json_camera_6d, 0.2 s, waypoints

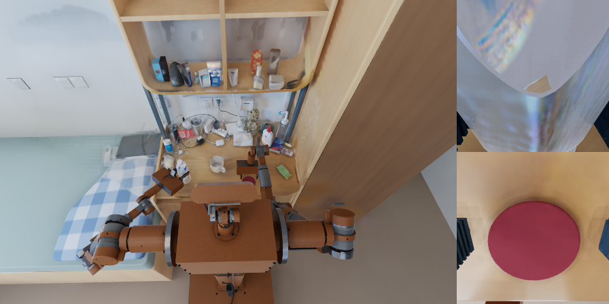R 127 152 1460, 1 56 83, 100 -1 -1, 87. L -263 107 1378, 62 -46 64, 77 52 -37, 58. Camera 1339, -2 -55 -83
{"right": {"position": [0.127, 0.152, 1.460], "rotation": [-0.005, -0.830, 0.558, 1.000, -0.011, -0.008], "gripper": 0.087}, "left": {"position": [-0.263, 0.107, 1.378], "rotation": [0.165, -0.716, -0.678, 0.768, 0.525, -0.367], "gripper": 0.058}}

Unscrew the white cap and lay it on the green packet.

{"right": {"position": [0.141, 0.124, 1.414], "rotation": [0.108, -0.830, 0.547, 0.994, 0.080, -0.075], "gripper": 0.087}, "left": {"position": [-0.202, 0.112, 1.370], "rotation": [0.173, -0.703, -0.690, 0.728, 0.563, -0.392], "gripper": 0.046}}
